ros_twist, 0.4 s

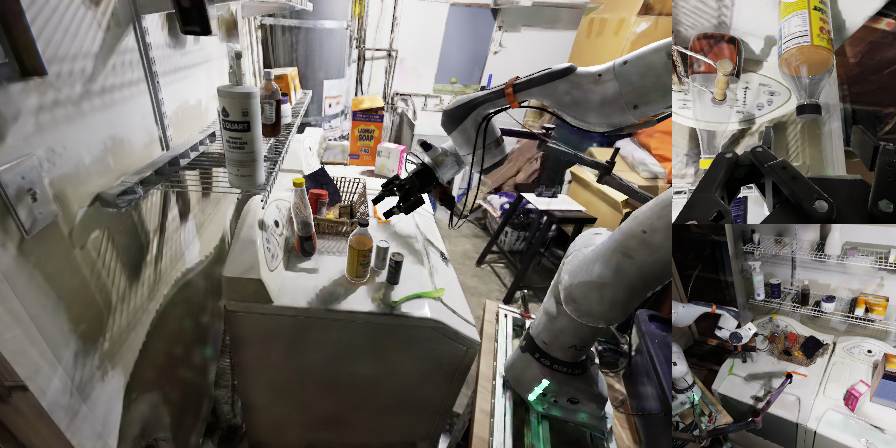R 462 -75 217, 60 55 -58, -67 74 1, 69. Camera 265 658 630, 34 -78 -53, -90 -43 6

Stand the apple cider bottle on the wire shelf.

twist: {linear: {x: -0.012, y: 0.003, z: -0.010}, angular: {x: 0.00, y: 0.00, z: 0.01}}
gripper: {position: 0.069}
